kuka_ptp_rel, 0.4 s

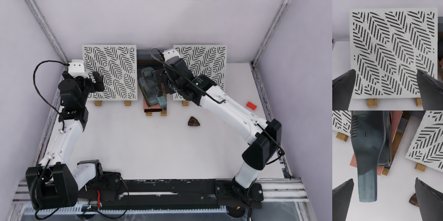R joints 48 99 99 -37 17 14, 348 24 276, 73 38 -57, 46 -89 -1, 80. L joints 10 59 38 17 7 1, 370 355 272, 100 6 -5, 6 -100 0, 80. Camera -173 -6 928, 51 4 -86, 8 -100 0

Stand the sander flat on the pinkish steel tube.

R: PTP_REL {A1 -2.67, A2 -9.00, A3 -15.20, A4 14.08, A5 4.79, A6 -2.29}
R: GRIP(80.2)
L: GRIP(80.3)
